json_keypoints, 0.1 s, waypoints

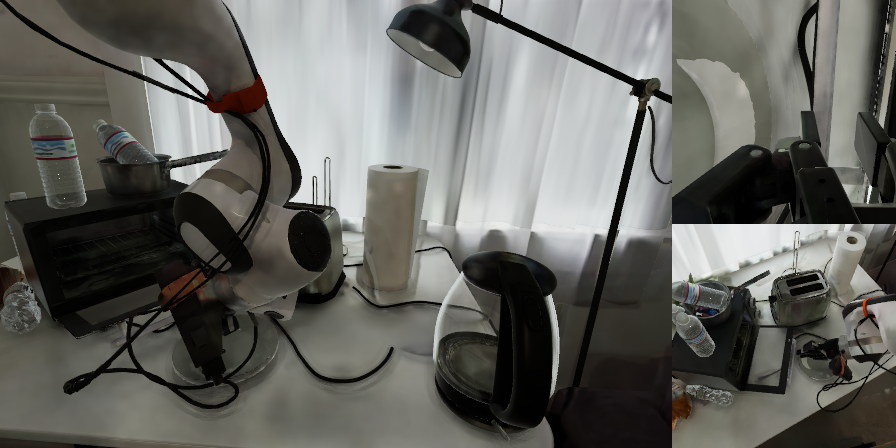R 466 94 64, 28 77 -58, 21 54 82, 26. Camera 47 -304 403, 90 30 -33, 32 -95 2
{"arm": {"points": [431.8, 2.4, 133.4, 461.2, 82.0, 45.6, 470.6, 106.6, 82.8]}}

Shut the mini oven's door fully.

{"arm": {"points": [436.6, 10.1, 124.3, 467.4, 88.5, 36.0, 477.0, 112.9, 72.4]}}
